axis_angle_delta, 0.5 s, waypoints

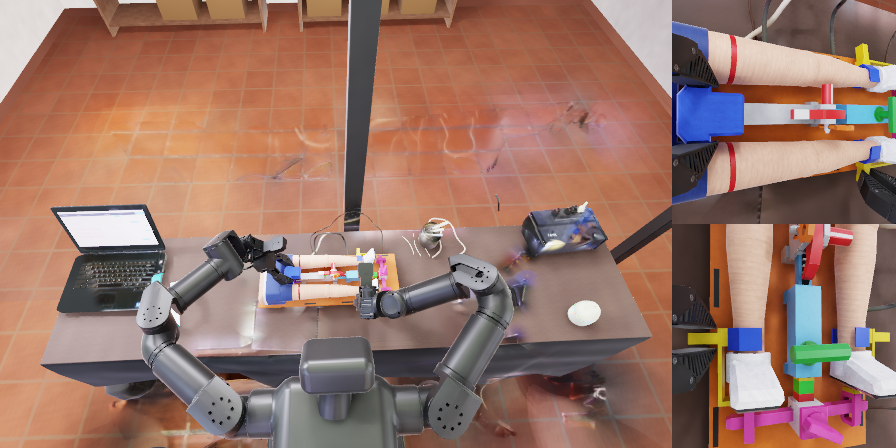R 382 -121 64, 34 2 -94, 0 -100 -2, 19. L 492 146 101, 1 -50 -87, -100 0 -1, 52. Camera -82 -1 1339, 53 -2 -84, -4 -100 0

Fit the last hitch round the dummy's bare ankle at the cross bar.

right position: -0.3 0.0 1.6; rotation: -0.19 0.37 -0.91 0.4; gripper: 2.0
left position: 0.0 0.0 0.0; rotation: 0.96 0.08 0.26 0.2; gripper: 4.1
